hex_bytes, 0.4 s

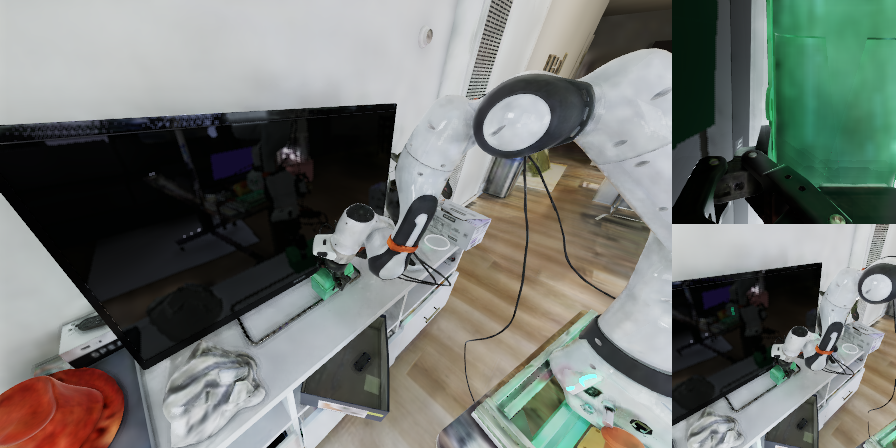R -23 607 581, -26 94 24, 67 35 -66, 81. Camera 684, 1 54 84, 100 -2 0

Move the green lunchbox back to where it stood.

83779489282882C861873
